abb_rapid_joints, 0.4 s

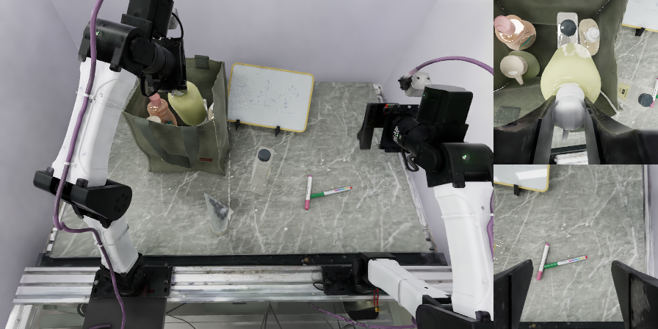R joints 1 59 76 -52 0 0, 280 -301 319, 82 2 -57, 2 -100 0, 88. L joints -21 107 139 -82 -6 -18, 378 170 360, 64 -13 -76, -5 -99 13, 30. Camera -126 34 852, 51 -4 -86, -1 -100 4
T_ROB_R: MoveAbsJ [0.9,59.3,76.4,-52.4,-0.4,-0.1], vmax, fine, tool0;
T_ROB_R: g_MoveTo 88.1;
T_ROB_L: MoveAbsJ [-20.5,107.0,139.3,-82.2,-6.5,-18.3], vmax, fine, tool0;
T_ROB_L: g_MoveTo 30.1;

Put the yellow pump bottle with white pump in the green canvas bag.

T_ROB_R: g_MoveTo 87.8;
T_ROB_L: MoveAbsJ [-21.3,105.6,134.1,-80.7,-7.3,-19.3], vmax, fine, tool0;
T_ROB_L: g_MoveTo 0.0;
